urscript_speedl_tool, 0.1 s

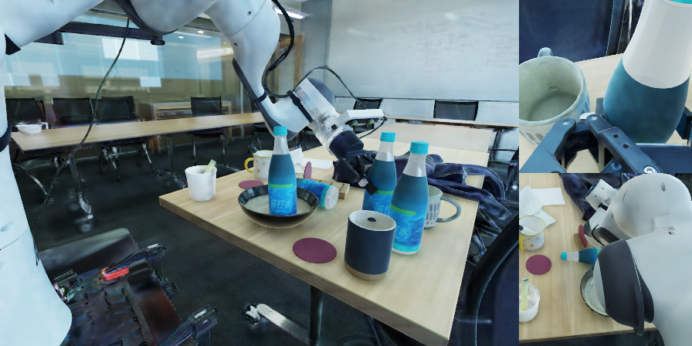R 291 224 595, 45 56 -70, -84 0 -54, 66. Camera 325, 0 30 95, 100 0 0

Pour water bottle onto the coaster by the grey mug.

speedl(in_tool([-0.007, 0.001, 0.003, 0.00, 0.00, 0.00]), a=5)
rq_move(164)
